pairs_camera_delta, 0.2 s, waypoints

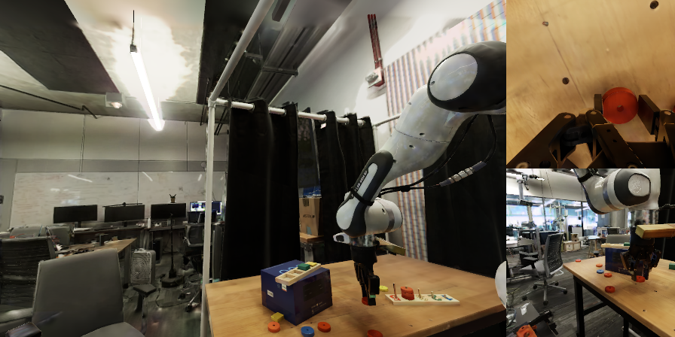R 372 417 658, 7 99 -13, -12 -12 -99, 36. Camera 389, -5 -99 15

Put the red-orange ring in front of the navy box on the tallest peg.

position x=+36 y=-12 z=+25 rotation rx=-1.7 ry=-0.8 rz=+1.2 grip=-36
